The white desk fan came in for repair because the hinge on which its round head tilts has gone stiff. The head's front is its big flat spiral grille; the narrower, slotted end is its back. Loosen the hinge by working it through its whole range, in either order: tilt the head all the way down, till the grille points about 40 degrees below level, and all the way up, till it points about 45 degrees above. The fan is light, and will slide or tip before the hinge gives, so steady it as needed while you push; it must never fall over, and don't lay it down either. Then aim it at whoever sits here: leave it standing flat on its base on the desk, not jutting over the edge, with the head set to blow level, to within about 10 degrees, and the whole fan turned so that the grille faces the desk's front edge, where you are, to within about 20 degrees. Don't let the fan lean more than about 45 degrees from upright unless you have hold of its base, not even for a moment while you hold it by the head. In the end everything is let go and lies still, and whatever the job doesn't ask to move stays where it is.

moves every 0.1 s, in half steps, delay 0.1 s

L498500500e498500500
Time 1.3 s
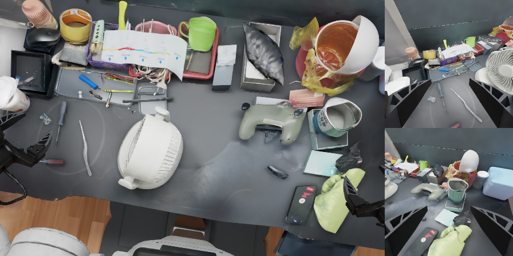C579 R602708261477558578596501527090e588638145 L403707292540558571587501450090e422690185

L494498503500504504500e490496501
L491496507501508510500e476492502
L485492510502510516500e466488501
L481490514502514520500e456482504
L478486518502518522500e444476508
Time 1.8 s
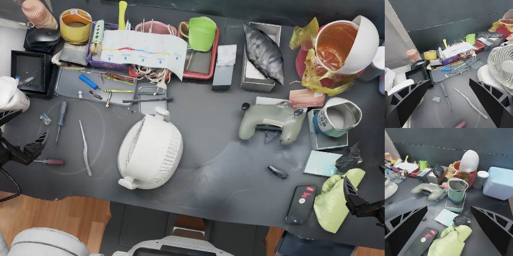C579 R602708261477558578596501527090e588638145 L401706294539561569583509445090e417688186

L476484523503522526500e435470511
L477480527503524530500e429462515
L479478530503528532500e426456520
L481474534503532534500e420448526
L484472540502534536500e419440532
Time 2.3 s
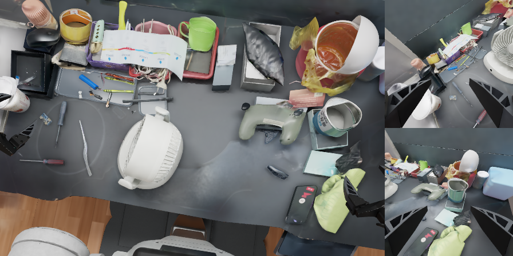C579 R602708261477558578596501527090e588638145 L395701301537568563565530430090e401679190

L490470543502538538500e420432540
L501468548504542538500e422424548
L509470551502546538500e427418558
L519472552502548538500e434412567
L530472555502550538500e443406574
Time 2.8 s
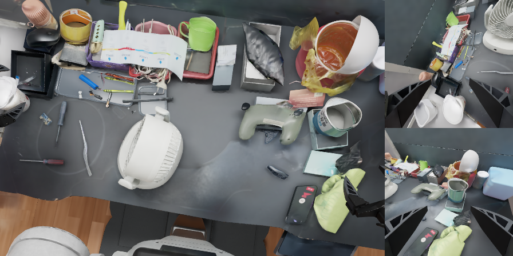C579 R602708261477558578596501527090e588638145 L395693313534578553522548415090e382661202

L542478552500552536500e454404583
L551482551498556536500e467402592
L563486550497558534500e480402601
L573492547495558533500e495404605
L582500538493558531500e509408608
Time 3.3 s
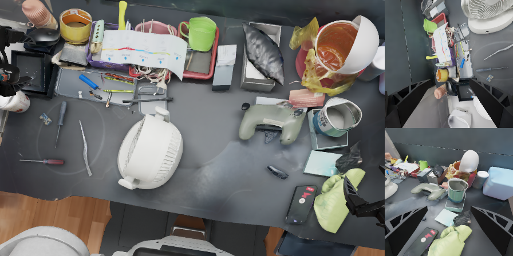C579 R602708261477558578596501527090e588638145 L408687326530588538465547419090e374638224

L591508529493560529500e523414608
L599518522490562525500e537420609
L598514516490560525500e549426608
L604518510490558523500e561436606
L606532493486558522500e573446601
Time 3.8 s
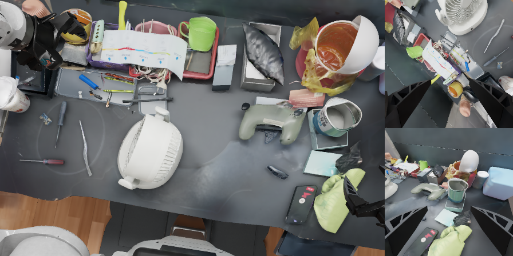C579 R602708261477558578596501527090e588638145 L431689332524596517419529449090e381618250

L601536484484556520500e580454594
L598536478484554518500e587462586
L593538470484552518500e590470577
L589540465484550516500e591480569
L584540459483548514500e592486559
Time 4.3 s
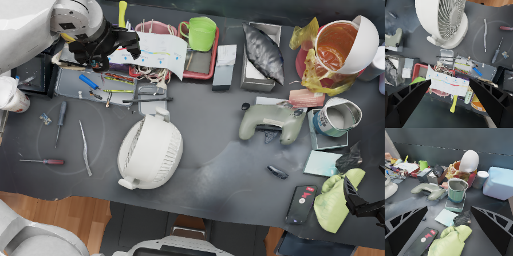C579 R602708261477558578596501527090e588638145 L458698326510599493401509496090e403607272

L574538456483544514500e590492551
L568536453485540512500e585496542
L562534454485534510500e580500534
L550530457487532509500e573502527
L544526461489528509500e565504522
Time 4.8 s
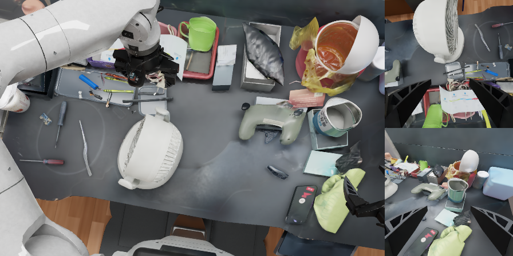C579 R602708261477558578596501527090e588638145 L473705316497598480404502526090e422606282

L535522466491522507500e556506516
L527516471490518505500e545504511
L518512480492512505500e533504507
L513508489496506502500e519504504
L503504494e506502501
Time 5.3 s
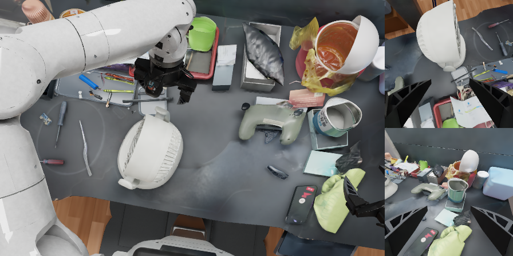C579 R602708261477558578596501527090e588638145 L481709309488596474409500541090e433606286

hold
hold
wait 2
L498512498500502500481
L496524496500500500481
L497532492498500500489
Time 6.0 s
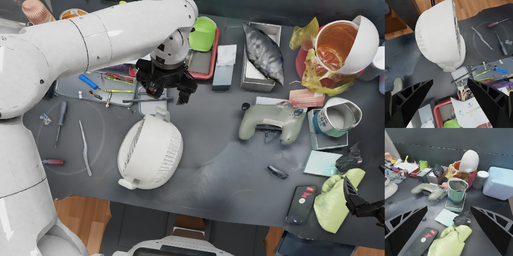C579 R602708261477558578596501527090e588638145 L480712309488596474409500543073e434608286

L495532494
L498530496
L498522498
L498524496500498500489
L496526496502498500489
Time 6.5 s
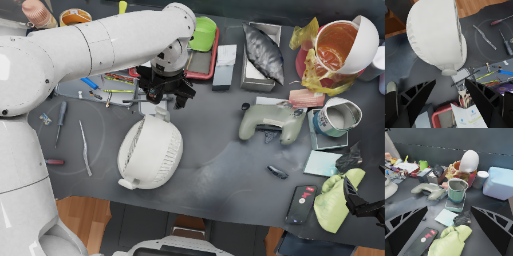C579 R602708261477558578596501527090e588638145 L480719307487596474410500543067e433612287

L495528492500498500494e506504501
L497526492e510500501
L496522496
L498520498
L498518496
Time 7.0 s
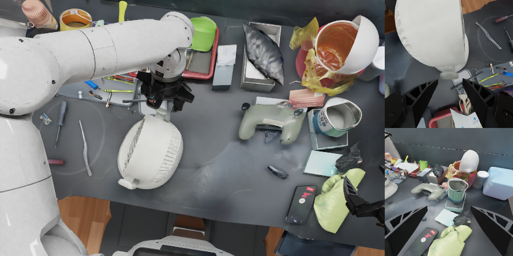C579 R602708261477558578596501527090e588638145 L479724306487596474409500542062e434614288

L498516496e512494501
L498514496e516490500
L496512500
L500510500
L500512498
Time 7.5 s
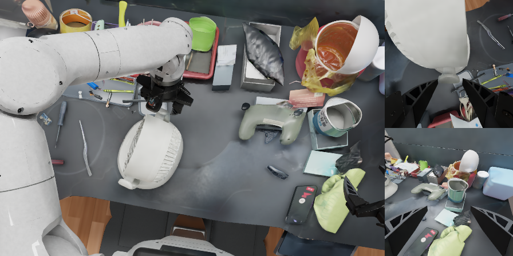C579 R602708261477558578596501527090e588638145 L478728305487596473409500542062e436614288

L500512496
L500510498e518488498
L500508498e522484498
L496506504
L498506502
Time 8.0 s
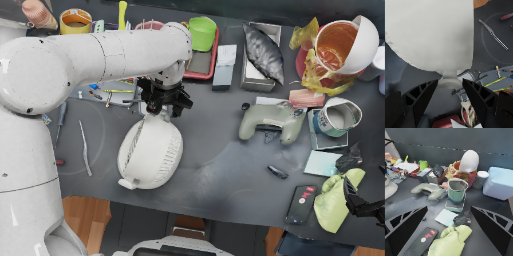C579 R602708261477558578596501527090e588638145 L478731304488595473409500542062e439613288

L498508500
L498508498e516492498
L500510498e518490498
L498506502
L500506502
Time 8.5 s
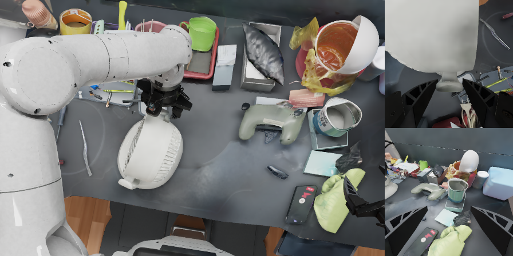C579 R602708261477558578596501527090e588638145 L478733303487595473409500542062e441613288

L498508500
L500508500e516492498
L500504500e516490498
L499498506
L501498506
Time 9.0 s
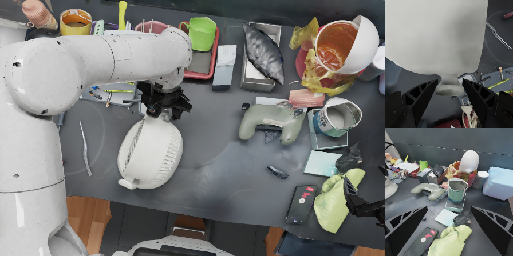C579 R602708261477558578596501527090e588638145 L478734303487595473409500542062e443612288

hold
hold
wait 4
L500500500500500500460
L500500500500500500460
L500500500500500500460
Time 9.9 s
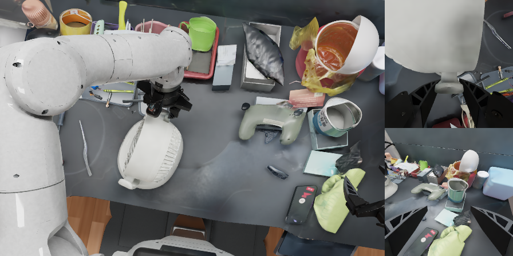C579 R602708261477558578596501527090e588638145 L478734303487596473409500542044e443612288

L500500500500500500461
L500500500500500500461
L500500500500500500461
R488502501500496500500 L494500503500494500490
R476504502500492498500 L490500505500488500490
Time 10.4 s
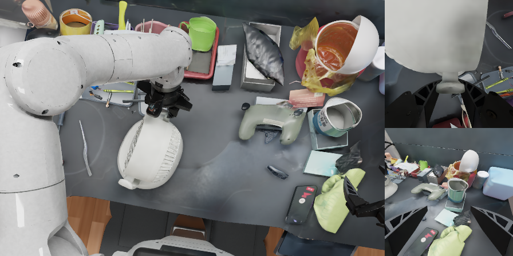C579 R602708261477558578596501528090e588638145 L478734303488595473409500542041e443612288

R468506503498490498500 L489500507500484500490
R468508503498490498500 L487500507500482500490
R472508505498490498500 L486500505500484500490
R472506505498490500500 L486500503500484500490e502488496
R470506503500490500500 L486500503500484500490e502486496
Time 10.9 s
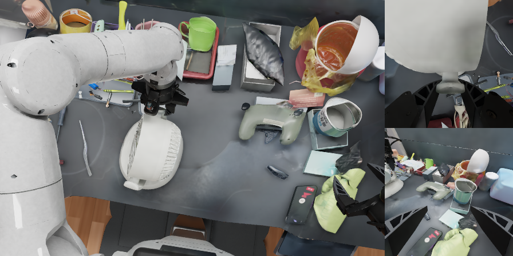C579 R595710262471560575593500536090e590637146 L475734305492596472404500528041e441611288

R468506501500490498500 L486500503500484500490
R468508503498490498500 L488500501500484500490
R470506505498490498500 L486500501500484500490
R470506503498490498500 L486500499500484500490
R470506503498490500500 L486500499500484500490
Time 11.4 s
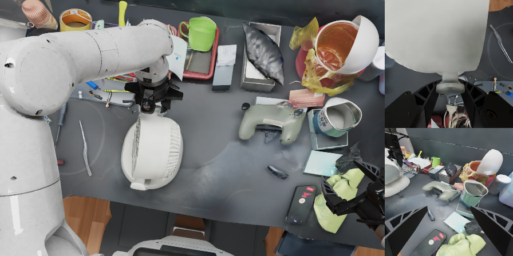C579 R588711263466561572590499543090e592637148 L472734306495596472401500516041e440610287

R470508503498490500500 L486500499498484500490
R470508503500490498500 L486500499498484500490
R470506503500490498500 L488500499500484500490
R470506503498490498500 L488500499500484500490
R470506503498490498500 L486500499500484500490
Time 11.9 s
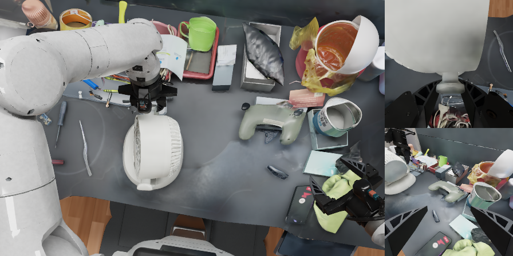C579 R581713264461562568586499550090e594637150 L469734306499596471400500502041e437609287

R468506503500490500500 L486500499500484498490
R470506503498490500500 L486500497500484500490
R472506503498492498500 L487500495498484500490e494492497
R472506503500490498500 L489500495498484498490
R468506503500490498500 L487500495500484500490
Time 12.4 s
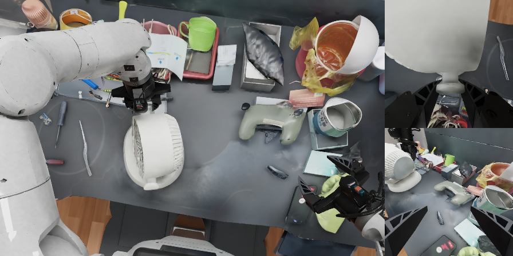C579 R574714265456563564582498557090e597637153 L466734306503596471401500488041e434608286

R468506505500490498500 L487500491500484500490
R468504503498490498500 L489500491498484498490
R472506503498490498500 L489500493498484498490
R472504505500490500500 L489500491498484500490
R470506505500490500500 L487500489498484500490
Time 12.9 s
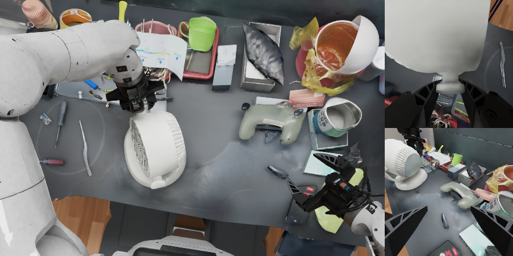C579 R566716265452564559577498564090e601637158 L463734306507596473404500473041e431606285

R470506505500490498500 L489500489498484498490
R468506503498490498500 L489500491498482498490
R470504503498490498500 L489500491498484500490
R470504503500490498500 L491500487498484498490
R470506503500490498500 L491500487500484498490
